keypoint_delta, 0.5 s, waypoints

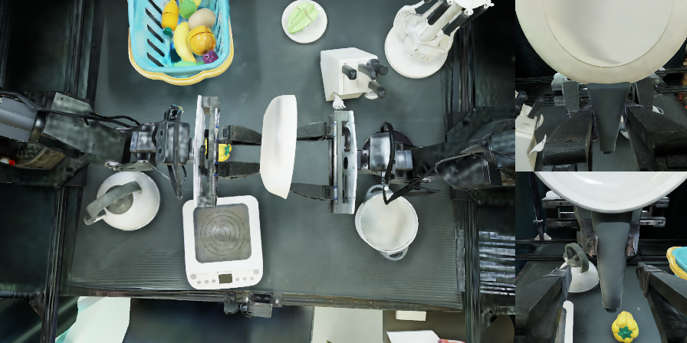R 32 484 65, -99 -10 2, 2 0 100, 55. L 28 457 70, 100 -3 -4, -4 1 -100, 22. Camera 706, 0 99 10, 100 0 0

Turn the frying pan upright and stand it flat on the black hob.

R496501504499503505499503496 L500500500501500516499500485
